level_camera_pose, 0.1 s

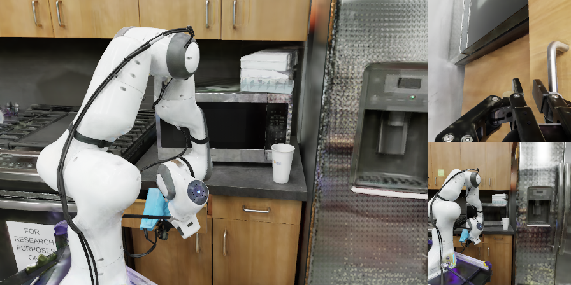R -196 721 1076, -44 71 54, 11 -56 82, 20. Camera 608, 0 35 94, 100 0 0
R451680519456571554511444582020

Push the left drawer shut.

R453681534456564562511435575020
